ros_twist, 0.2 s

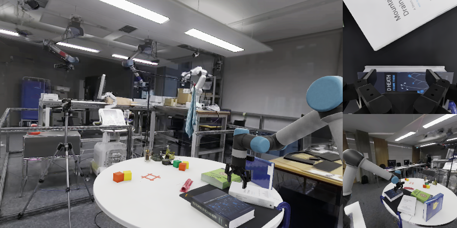R 602 -67 112, 0 0 -100, -100 6 0, 84. Camera 74 917 530, 74 -67 -6, -66 -75 7

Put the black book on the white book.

twist: {linear: {x: 0.000, y: 0.000, z: -0.061}, angular: {x: 0.00, y: 0.00, z: 0.00}}
gripper: {position: 0.085}
